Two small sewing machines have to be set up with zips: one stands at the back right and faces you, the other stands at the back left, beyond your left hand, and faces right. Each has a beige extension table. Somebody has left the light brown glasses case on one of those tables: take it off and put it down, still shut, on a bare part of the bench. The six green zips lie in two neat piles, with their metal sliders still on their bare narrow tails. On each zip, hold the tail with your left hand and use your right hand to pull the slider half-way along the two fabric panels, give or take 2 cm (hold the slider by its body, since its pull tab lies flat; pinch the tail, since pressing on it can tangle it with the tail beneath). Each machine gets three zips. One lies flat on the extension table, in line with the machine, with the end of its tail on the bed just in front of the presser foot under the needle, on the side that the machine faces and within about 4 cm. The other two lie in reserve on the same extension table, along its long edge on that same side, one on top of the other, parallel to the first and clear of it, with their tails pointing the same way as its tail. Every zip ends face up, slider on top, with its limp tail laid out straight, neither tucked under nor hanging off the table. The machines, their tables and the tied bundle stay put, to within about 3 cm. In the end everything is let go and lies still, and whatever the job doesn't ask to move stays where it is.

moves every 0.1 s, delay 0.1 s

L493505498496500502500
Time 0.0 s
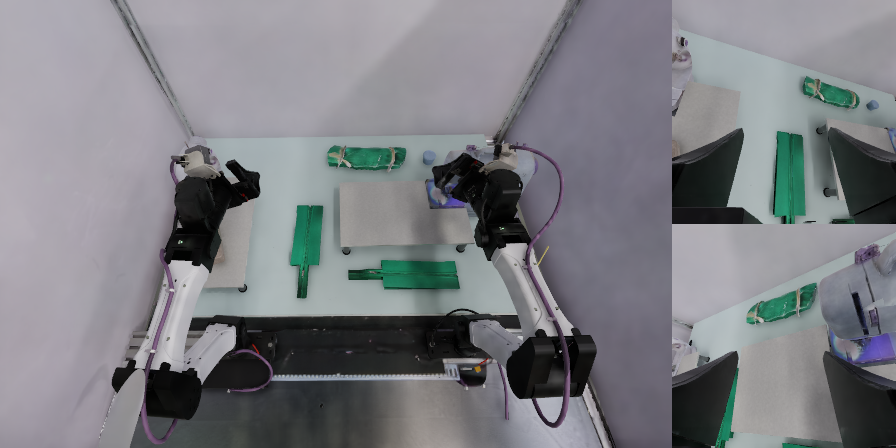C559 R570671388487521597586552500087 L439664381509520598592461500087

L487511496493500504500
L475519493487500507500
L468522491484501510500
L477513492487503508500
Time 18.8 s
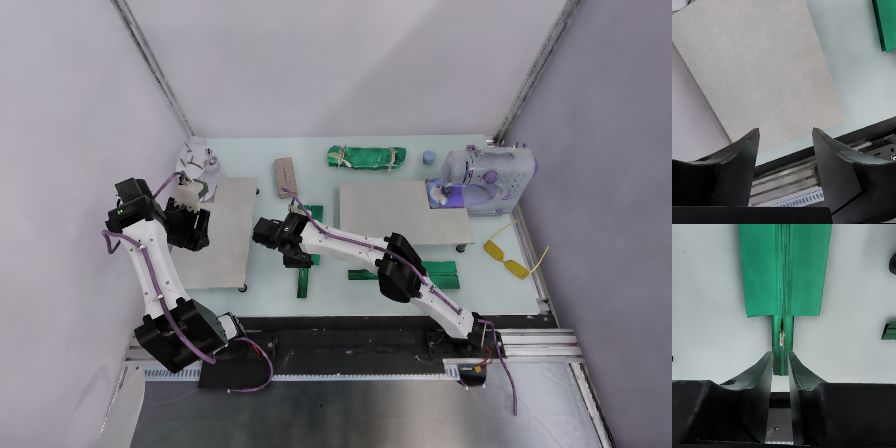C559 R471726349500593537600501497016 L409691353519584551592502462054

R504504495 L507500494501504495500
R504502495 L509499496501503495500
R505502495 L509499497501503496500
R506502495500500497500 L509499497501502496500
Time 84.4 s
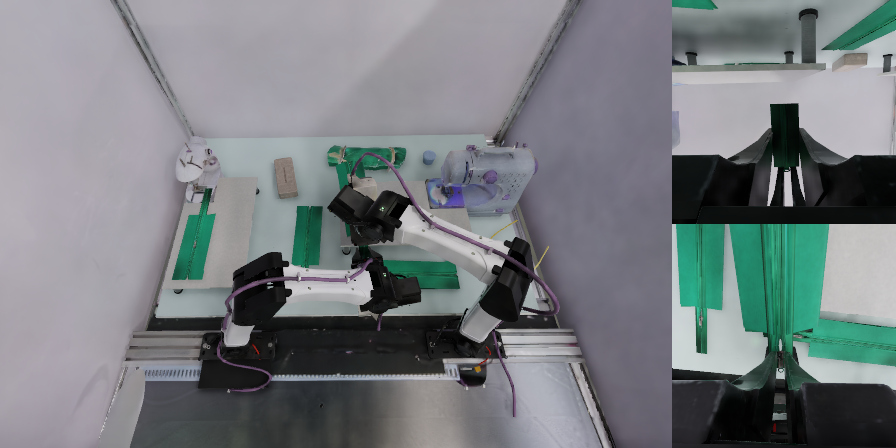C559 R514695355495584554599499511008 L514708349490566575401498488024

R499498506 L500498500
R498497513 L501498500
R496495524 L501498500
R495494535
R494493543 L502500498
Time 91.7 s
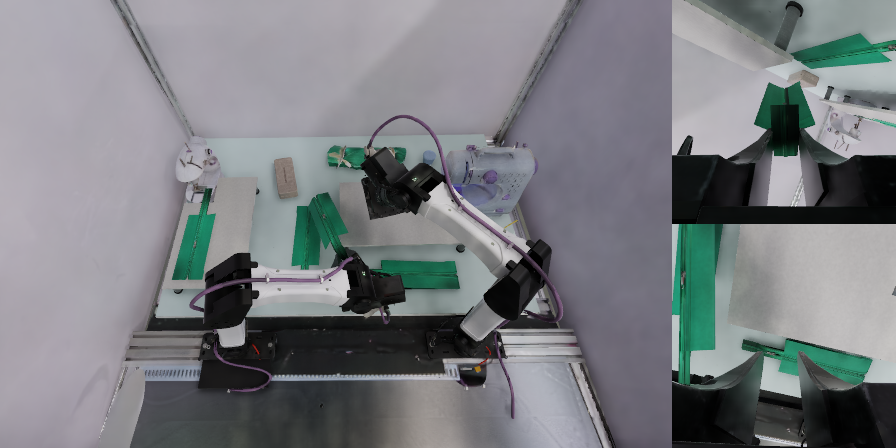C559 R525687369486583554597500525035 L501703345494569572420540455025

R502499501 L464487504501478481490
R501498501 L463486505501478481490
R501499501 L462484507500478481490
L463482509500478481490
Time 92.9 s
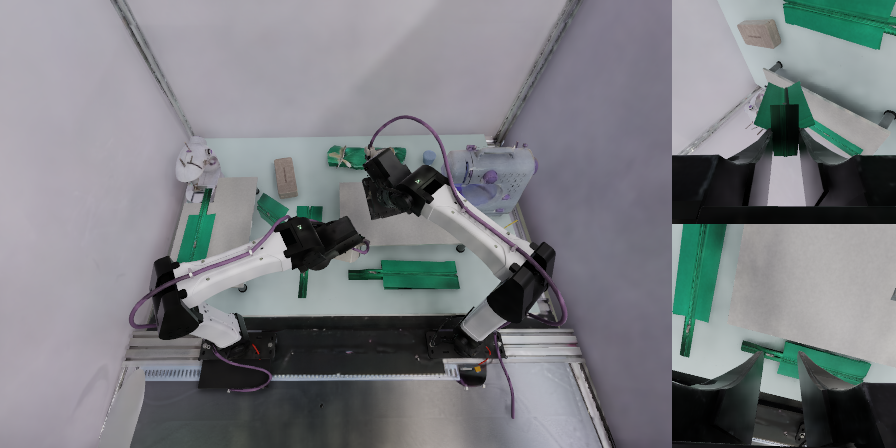C559 R525686369484582556596500527035 L474684355490572569486568428025

L483471518501489483490
L483469519502489482490
L486474516501490484490
L483471518502488483490
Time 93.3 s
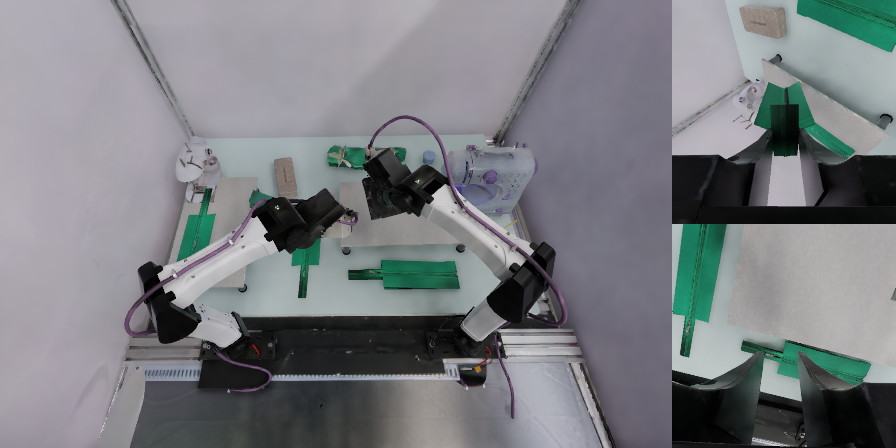C559 R525686369484582556596500527035 L468676361491573568505569427025

L482470517502488482490
L486477513501491485490
L483477513502489484490
L482478511501488483490
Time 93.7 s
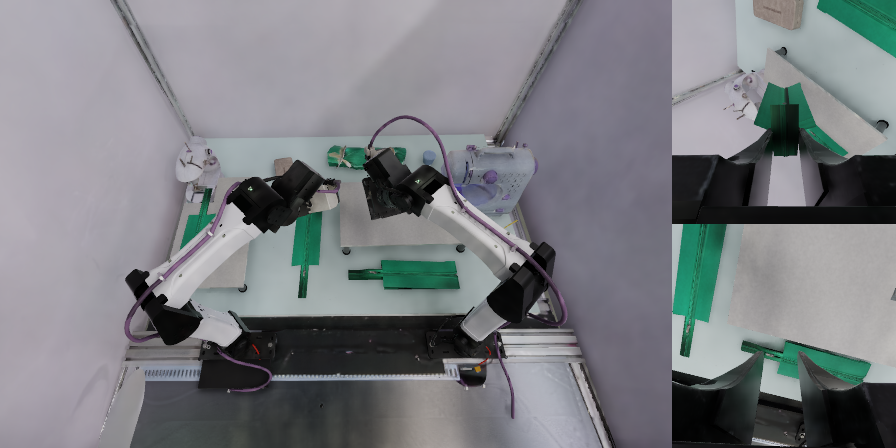C559 R525686369484582556596500527035 L461668366493573568524568431025

L477475511501484480490
L474472511502481478490
L475479507502481479490
L477485504500482479490
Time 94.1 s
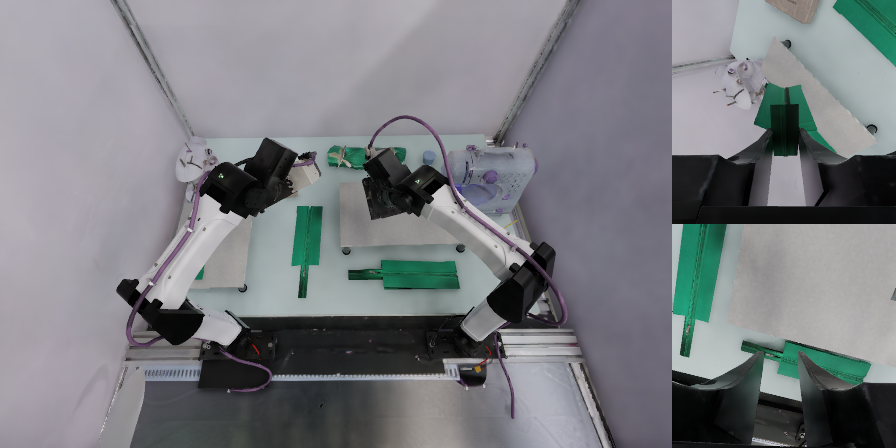C559 R525686369484582556596500527035 L452660369494572569547563438025

L477489501500482479490
L476488498501482479490
L477489496501481478490
L477490493502482478490
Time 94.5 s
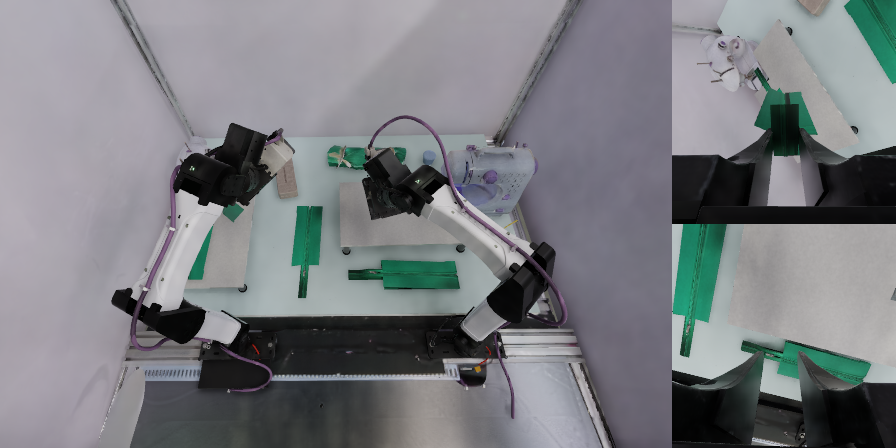C559 R525686369484582556596500527035 L443658369492574566569552450025

L477489490503481477490
L477489488504482477490
L478491486505482477490
L478492486505483477490
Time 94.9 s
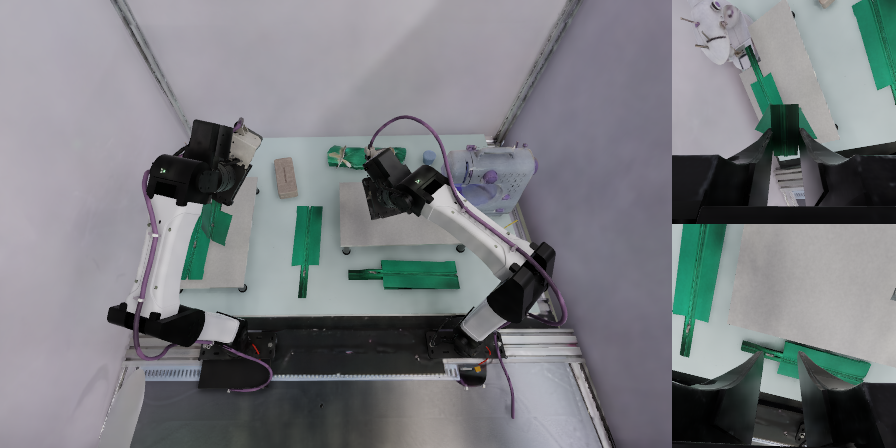C559 R525686369484582556596500527035 L433656365492576564586538467025

L480495486505484477490
L483499487503486479490
L490503491502490482490
L495506494501493485490
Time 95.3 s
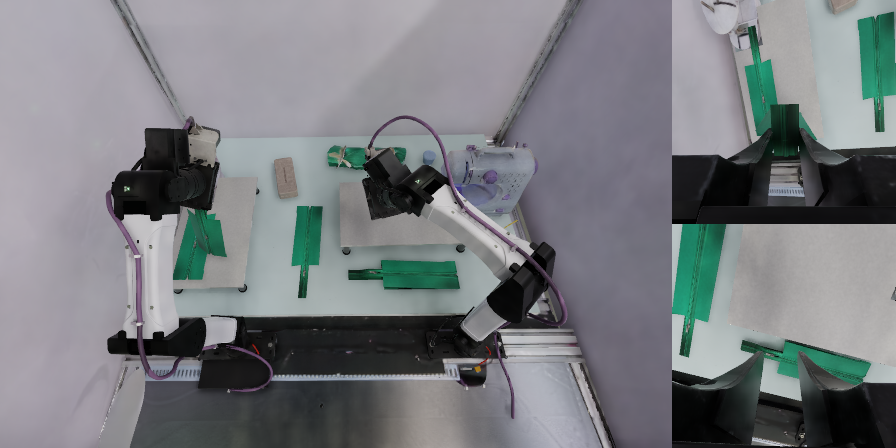C559 R525686369485582555596500527035 L424653359492574567597521488025

L497507497501496487490
L497505498501496488490
L497503499502497490490
L499503500502498491490
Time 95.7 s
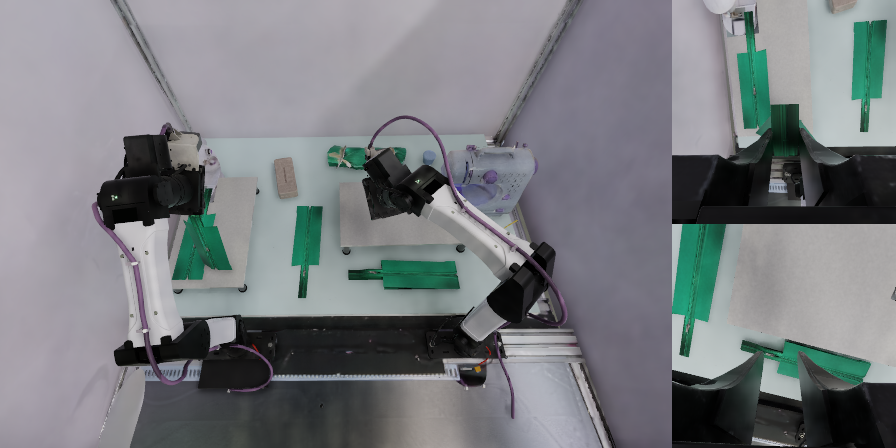C559 R525686369485582555596500527035 L420655356495575566599510496025

L499503500502499492490
L499503500502499492490
L500502501502500494490
L501502502502501495490
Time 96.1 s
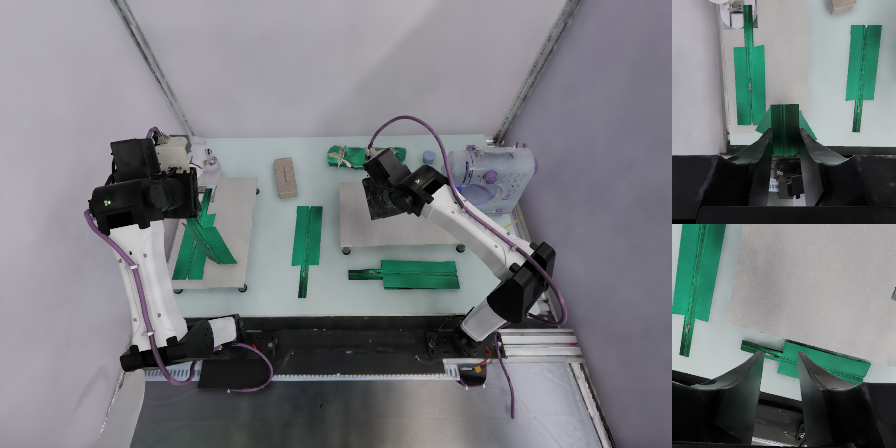C559 R525686369485582555596500527035 L418655354496575566600504501025

L501502503502501496490
L501502504502501496490
L501502505502501497490
L503502506502502498490
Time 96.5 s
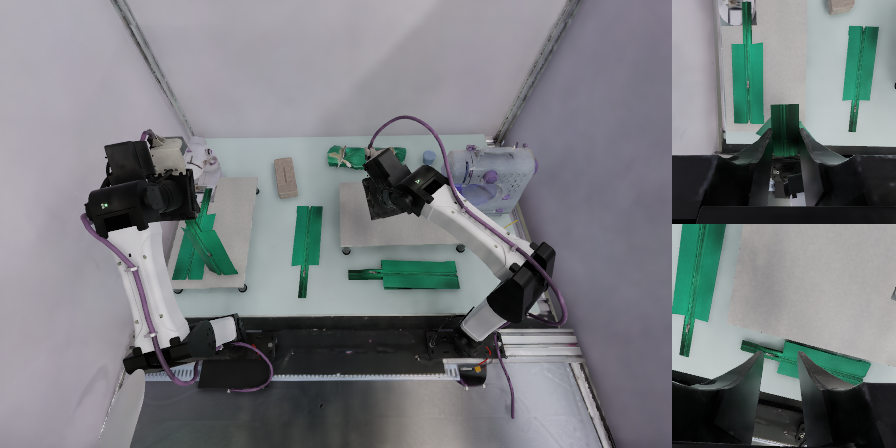C559 R525686369485582555596500527035 L418655353497575566600501502025

L503502506502502498490
L502501506502502498490
L502500506502502498490
L501500506503502499490
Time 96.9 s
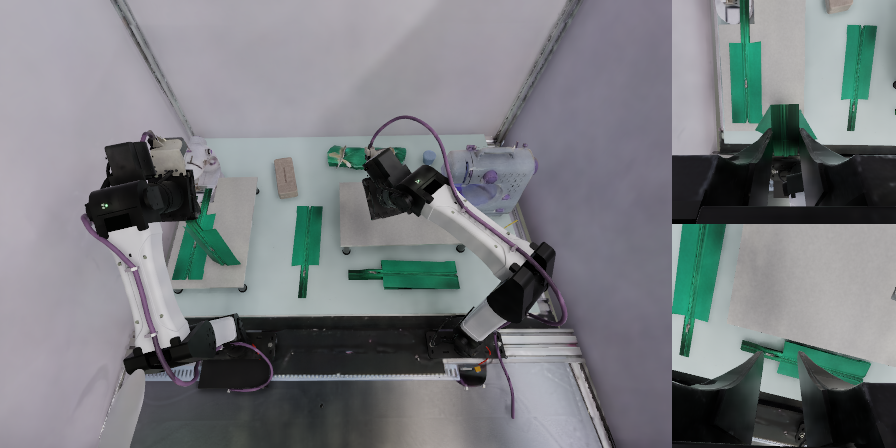C559 R525686369485582555596500527035 L418656353499576566600500502025

L500499506
L500499506
L499496505
L499497503
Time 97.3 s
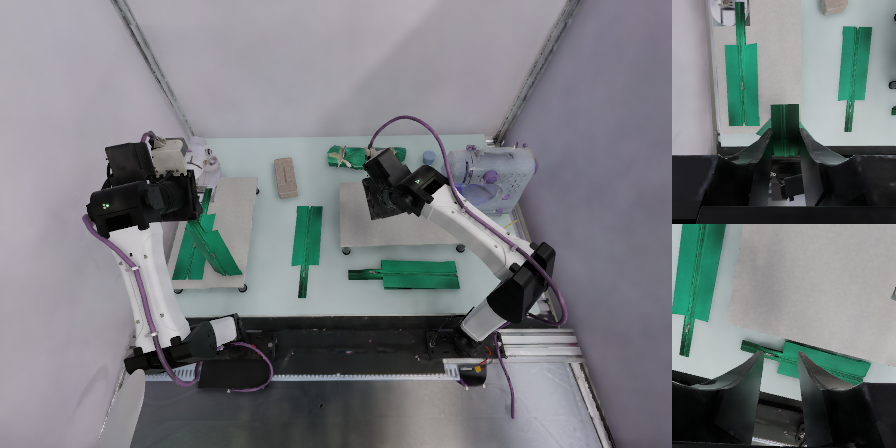C559 R525686369485582555596500527035 L419657354500575566600499501025

L499498501
hold
hold
hold
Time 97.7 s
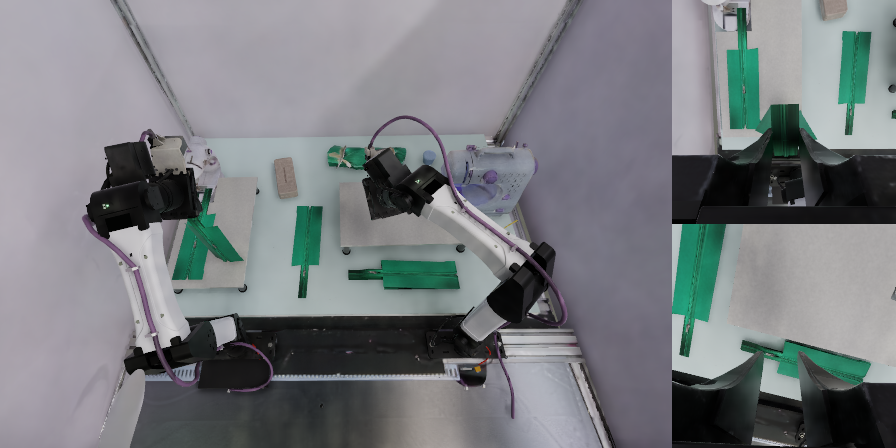C559 R525686369485582555596500527035 L419656354500574568600499501025

hold
hold
hold
hold
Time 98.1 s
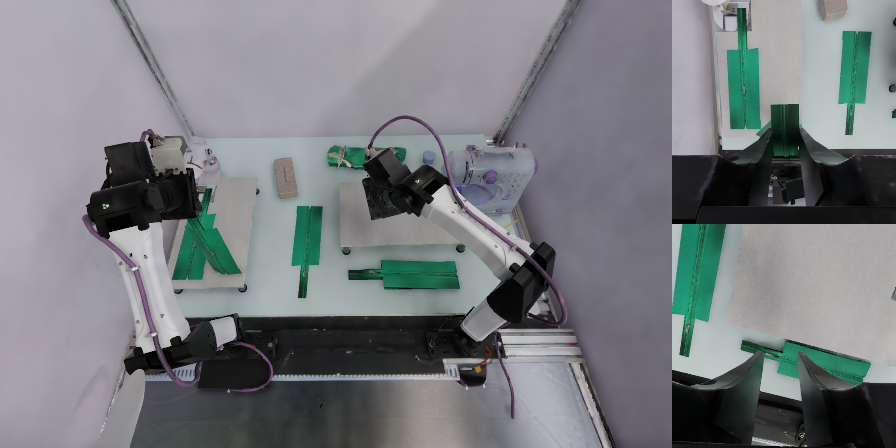C559 R526686369485582555596500527035 L419656354500574568600499501025

hold
hold
hold
hold
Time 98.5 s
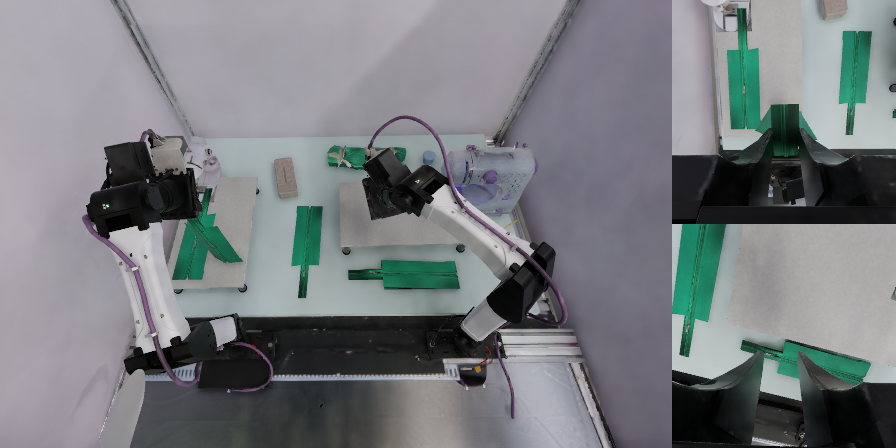C559 R526686369485582555596500527035 L419656354500574568600499500025

hold
hold
hold
R489504498499502499480 L500505500
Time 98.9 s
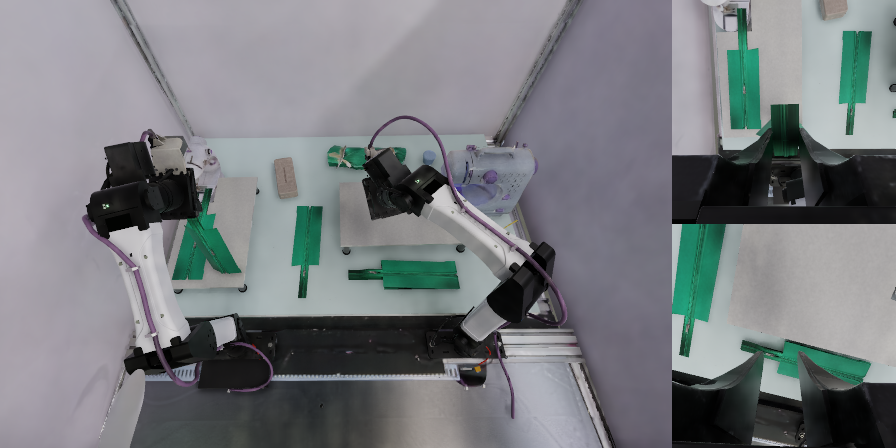C559 R525686369485582555596500527035 L419656354500574568600499500025

R478507495497504499480 L500511501
R466512492496506498485 L500514507
R458509489496508500500 L499515515
R457504489497510501500 L499511522502499500490
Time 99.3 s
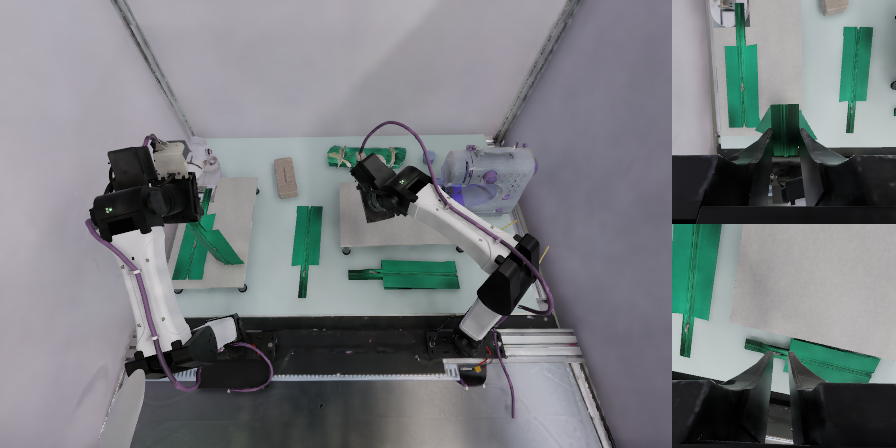C559 R520692368489585551597498524016 L419658354500574568600499500025

R460503490498512501500 L499515529502499500490
R461504491498512501500 L498519532501499500490
R463507490497512500500 L498522533499499500490
R463509488497512500500 L498528535498498500490
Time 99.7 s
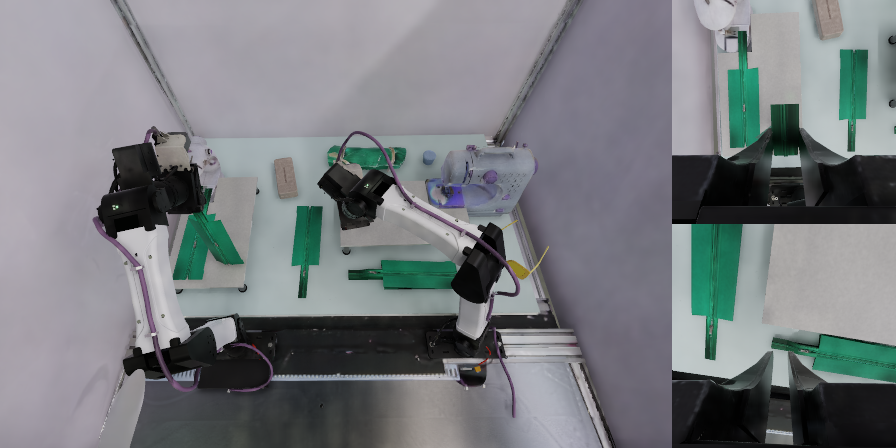C559 R506697364493588547598499517016 L419657362501567574600500498025

R462509488497512500500 L498531538498497500490
R464509488497511500500 L497536541498497499490
R464510487497511500500 L496542539496496499490
R466512487496511500500 L495547536495495499490
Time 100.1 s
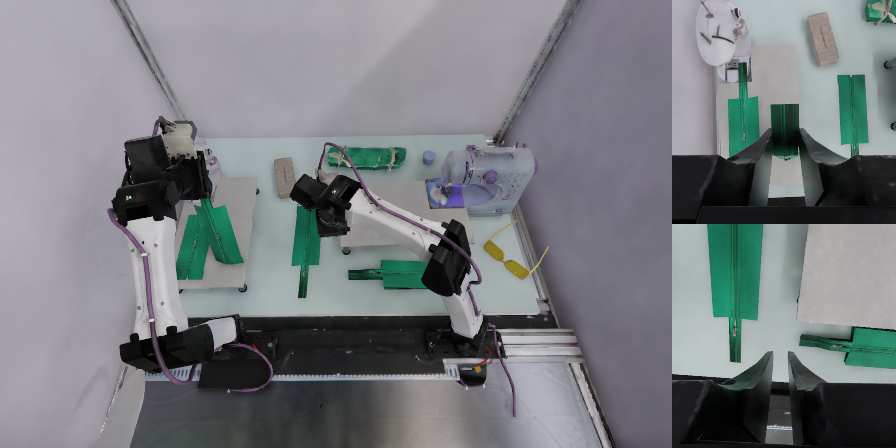C559 R493702361497590543600499509016 L420658375503559581600501496025

R467513487496510499500 L496550532494495499490
R468517486496509499500 L498547534497496499490
R470520485496509499500 L499529539506496499490
R474522483496508499500 L500520542511497500490
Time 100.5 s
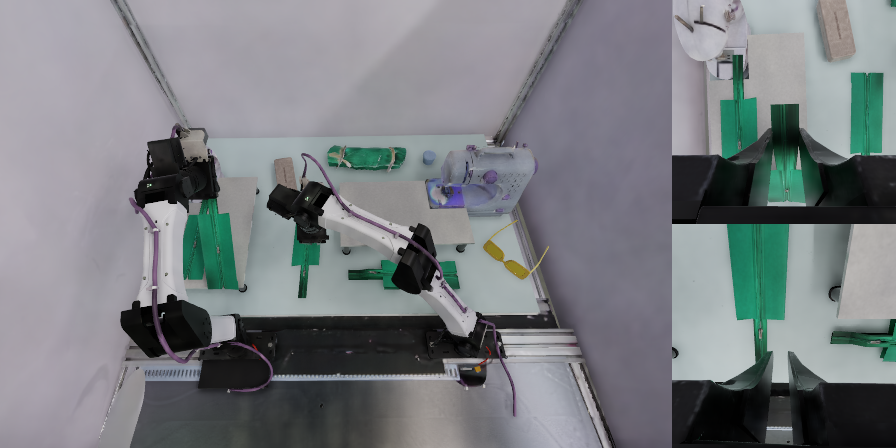C559 R480709359500592539600500500016 L418675383501566575600500499025

R480527485497506499500 L500523542511497499490
R486532487498504499500 L500526542511497499490
R490534489 L500528541511497499490
R488534493 L501530539511498499490
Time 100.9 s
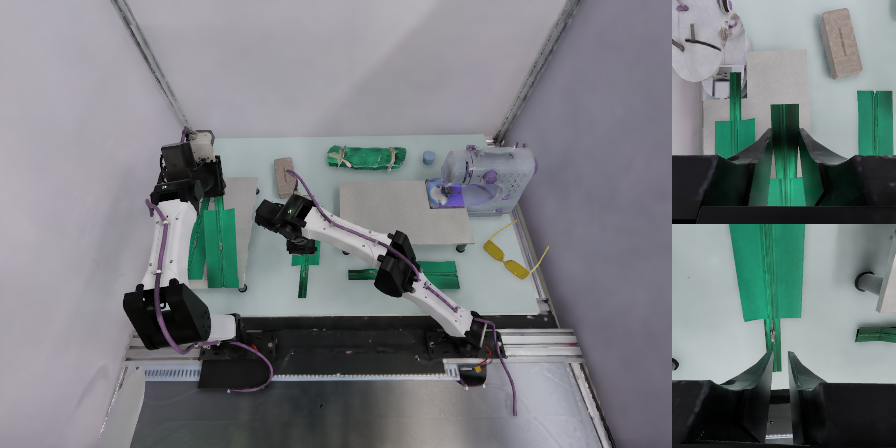C559 R475720356505593536600496495016 L418684392500561579600500499025

R485529496502500504500 L501531538512498499490
R484522497502500505500 L501528534512498499490
R486516498503500506500 L502530532512498499490
R487511499503500506500 L502531530513498499490
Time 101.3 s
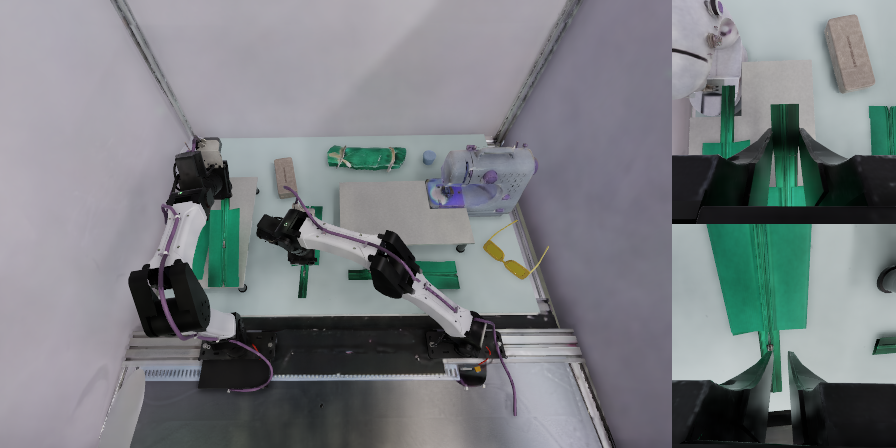C559 R474733354508594534600494494016 L417696400500557582600500499025

R490509498502499504500 L503529528513498499490
R490500498502499505500 L502532525513498499490
R489496498502499505500 L502527523513498499490
R493496497502499503500 L502519519512498499490
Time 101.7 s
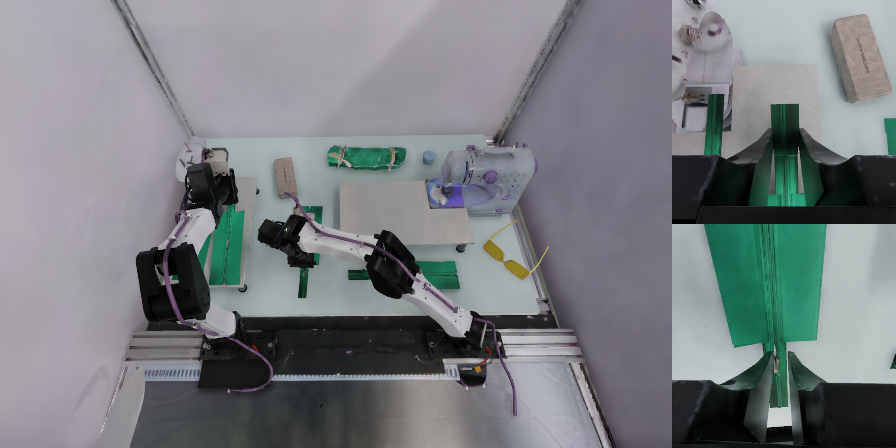C559 R473738355506593535600496493016 L417708405500551586600501499025

R494493496501499503500 L503515516510498499490
R495492496 L503511514508498499490
R496492495 L503511511506498499490
R496490495 L503514508504498498490
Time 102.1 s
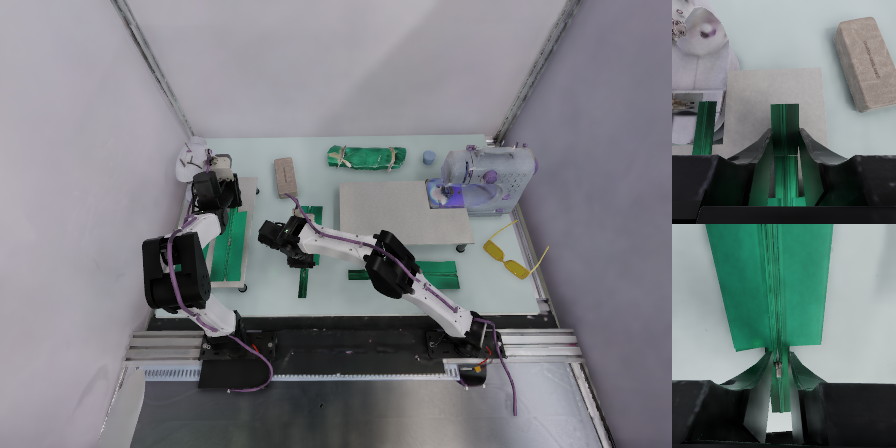C559 R472740355505593536600497493016 L417714409500546589600501500025

R496490495 L503512505503498498490
R496490495 L503512504503498498490
R496490496 L503511503502498498490
R497491497 L503512503502498498490
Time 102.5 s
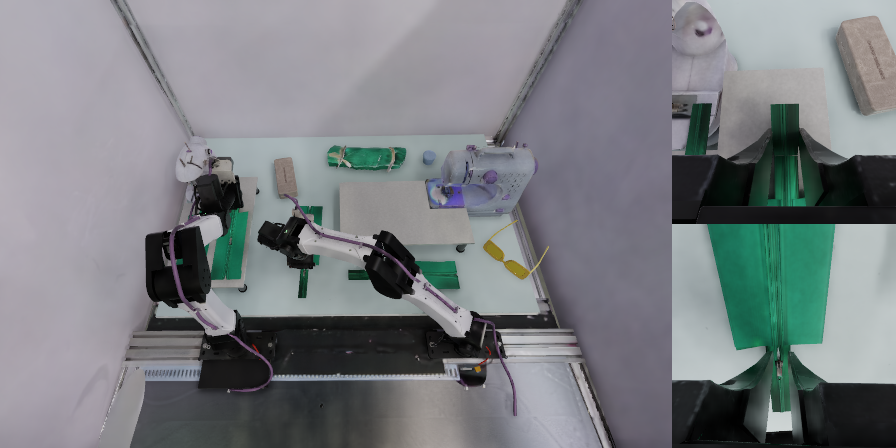C559 R472740354505593536600497494016 L417717410500544590600501500025

R499491500 L503513502
R500491502 L503513501
R501493503 L503510501
R501497502 L504507501
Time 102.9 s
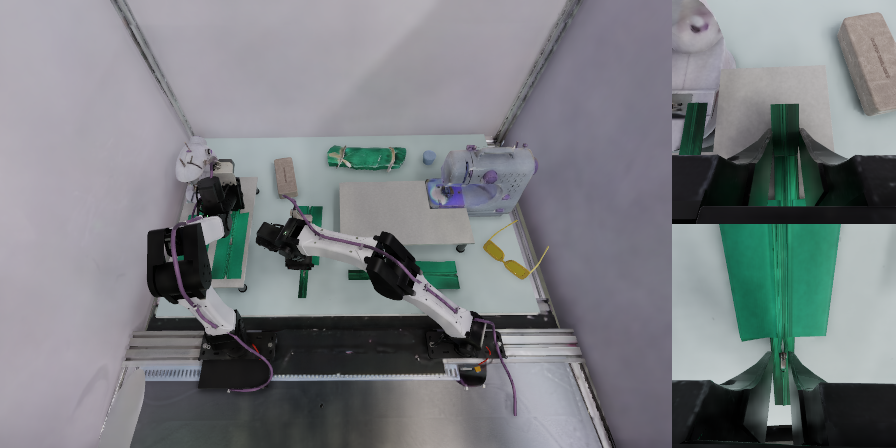C559 R471738353503593536600499495016 L417720410500544590600501500025

R502501502 L504505501
R502503501 L504506500
R502503501 L503506500
R501503500 L503507500
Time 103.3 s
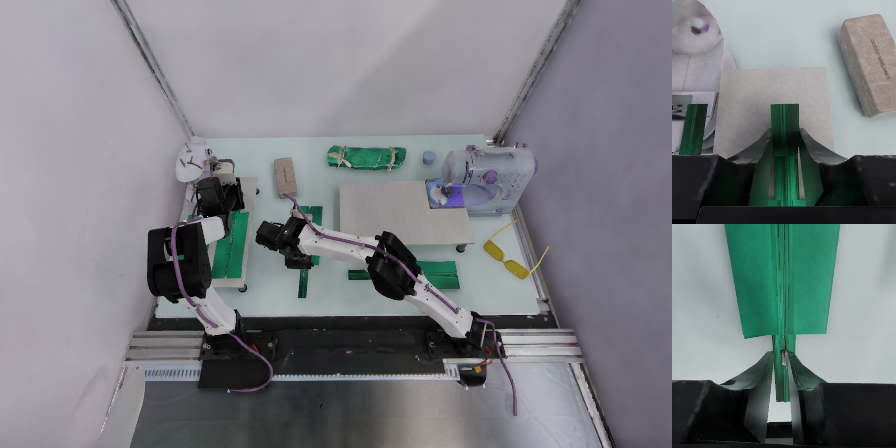C559 R471737353502593536600499495016 L417720411500543590600501500025

R501503500 L503506499
R501503499 L503505499
R501503500 L502505498
R501502500 L501506498
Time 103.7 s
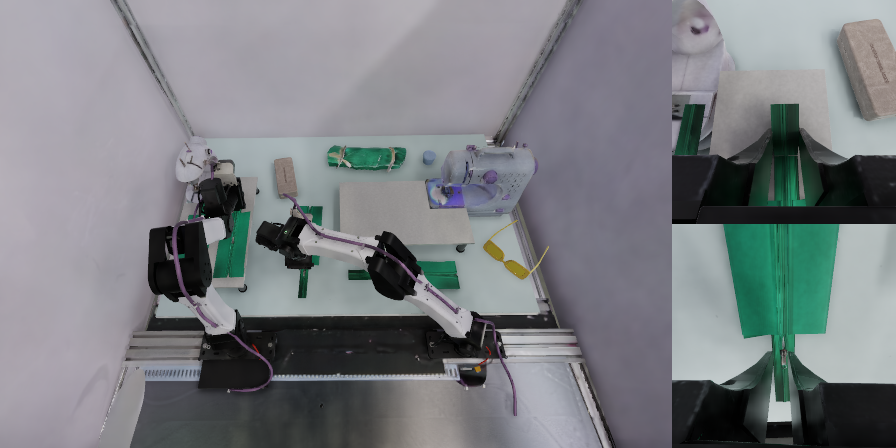C559 R471737353503593536600499495016 L417720411499541591600500501025

R501502500 L500506497
R500502499 L500505497
R500502500 L500505497
R500502500 L501505497
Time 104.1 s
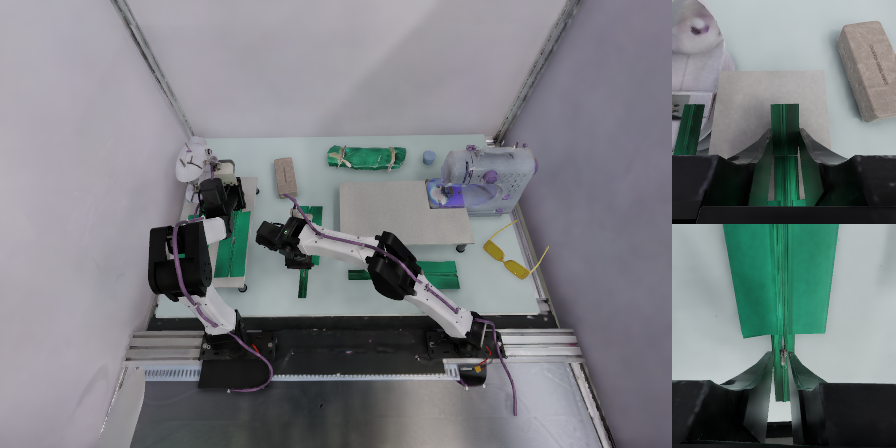C559 R471737353503593536600499495016 L418720411498541591600500502025

R500502501 L501505497
R500502500 L500505497
R500502500 L500505497
R500502500 L500505497
L501505497
R500502500 L501505497
L501505497
L501505497
L501505497
L501504498
L500504498
L500504498498501500515
L500504498498501500515
L501504498498501500514
L500494504
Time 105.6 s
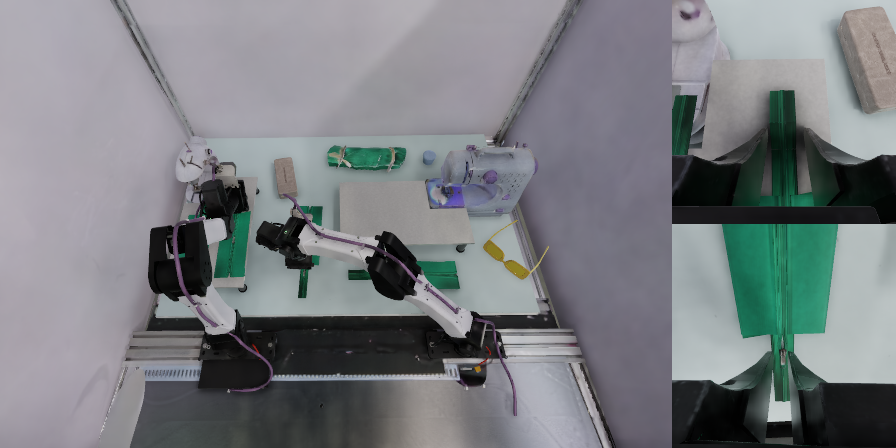C559 R471737353503593536600499495016 L418723410499544590600499501038

L500494504
L499494504
L499494504
L500494504
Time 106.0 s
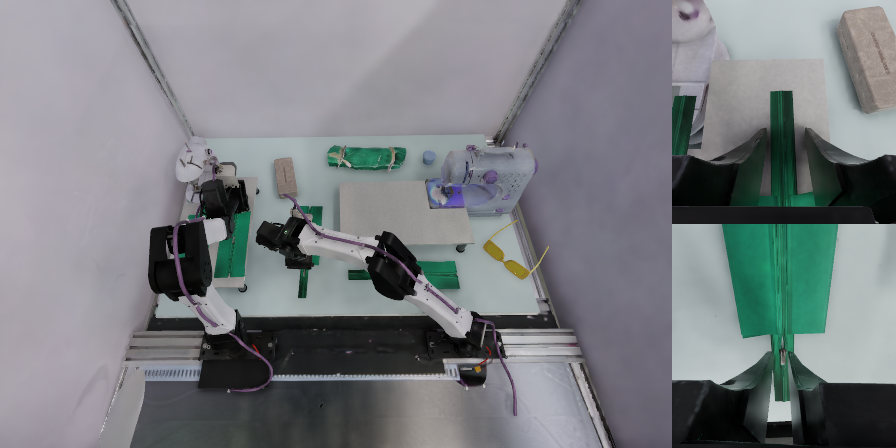C559 R471737353503593536600499495016 L418723410500544590600499501039

L500494504
L498486495
L497477486500500500500
L493465469496501500500
L487453455494502500500
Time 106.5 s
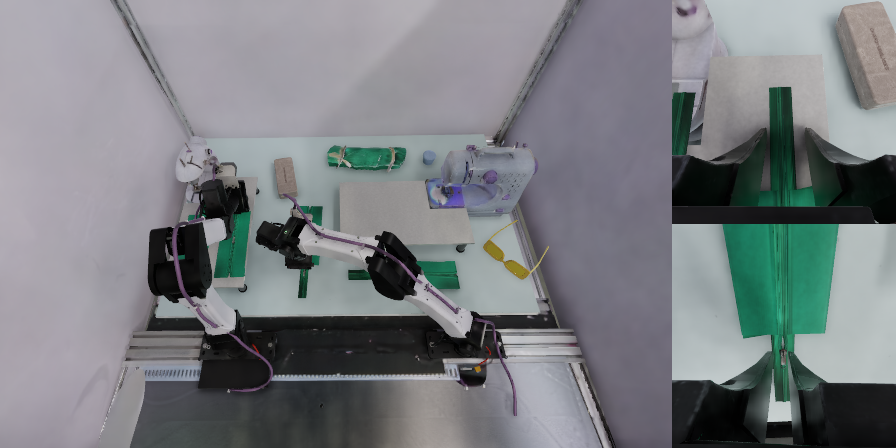C559 R471737353503593536600499495016 L419722407500547588600499500039

L481445447493503501515
L479446444491504502515
L481452443488506502511
L482454444486507501500
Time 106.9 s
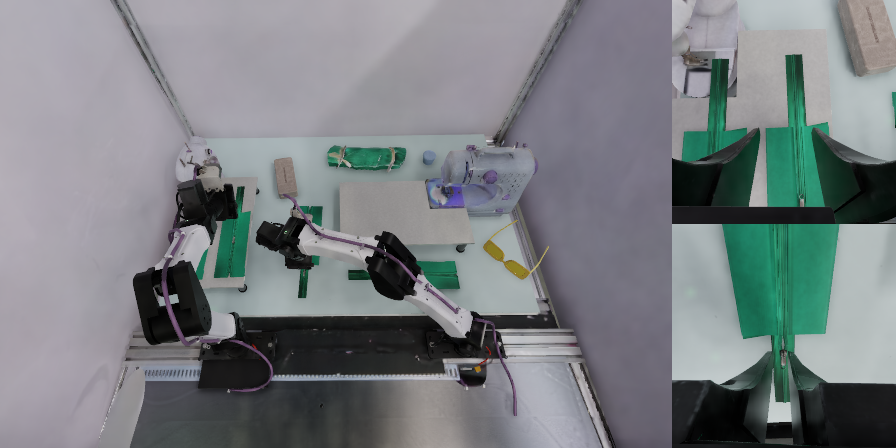C559 R471737353503593536600499495016 L413709391501556583600499500053

L486462451487507501500
L491470459490507501500
L497478469493507501500
L498481477496506501500
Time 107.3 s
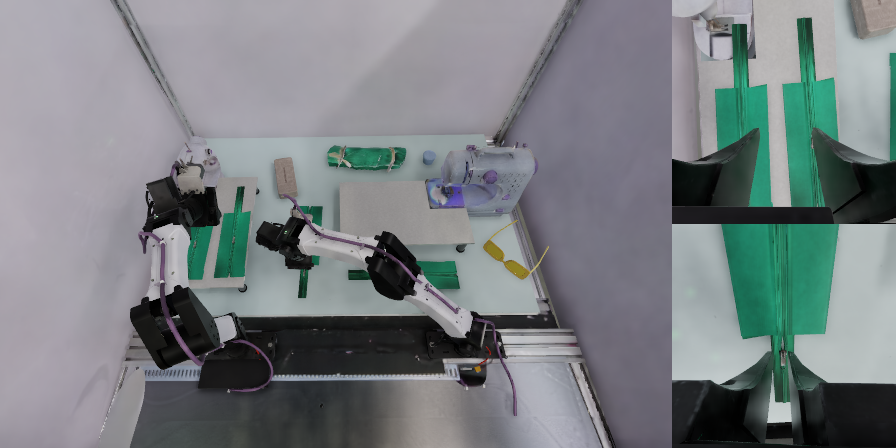C559 R471737353503593536600499495016 L408700377504568573600498497054

L496477485499505502500
L495474491503504503500
L494473495505503503500
L494475497505502503500
